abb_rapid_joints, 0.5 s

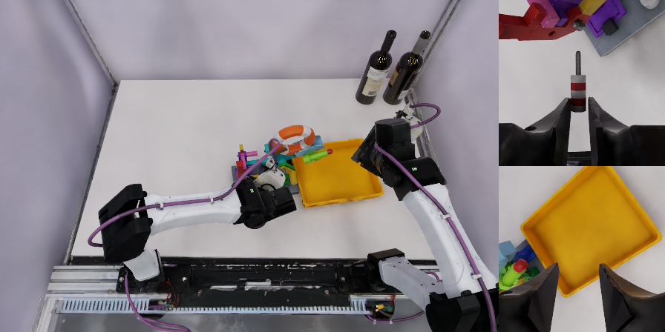R joints 11 57 58 -46 15 40, 274 -269 225, 72 -12 -68, -43 -85 -31, 41. L joints -70 95 68 -55 -45 -30, 198 69 129, 69 14 -71, -39 -75 -53, 13. Camera -170 12 970, 49 3 -87, 1 -100 -3
T_ROB_R: MoveAbsJ [11.5,57.4,58.1,-45.7,15.5,40.1], vmax, fine, tool0;
T_ROB_R: g_MoveTo 41.4;
T_ROB_L: MoveAbsJ [-70.4,95.5,68.4,-55.1,-44.6,-29.5], vmax, fine, tool0;
T_ROB_L: g_MoveTo 13.2;

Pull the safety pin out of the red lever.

T_ROB_R: g_MoveTo 41.8;
T_ROB_L: MoveAbsJ [-71.5,98.0,71.5,-54.5,-45.6,-3.2], vmax, fine, tool0;
T_ROB_L: g_MoveTo 0.0;
